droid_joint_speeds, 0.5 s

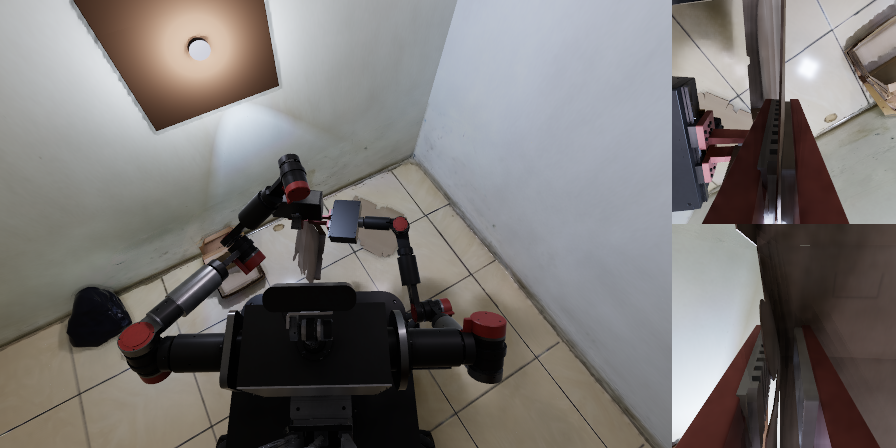R joints 129 -97 -94 -65 74 76 106, 457 29 446, 17 97 -15, -98 17 -1, 10. L joints -158 -122 130 -74 -39 136 112, 383 59 547, 0 0 -100, 11 99 0, 1. Camera -129 -40 1490, 48 -1 -88, -2 -100 0

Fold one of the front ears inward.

[-0.05, 0.06, 0.02, -0.11, 0.03, 0.06, 0.04, 0.78, -0.03, 0.05, 0.06, 0.00, -0.11, -0.04, -0.05, 1.00]
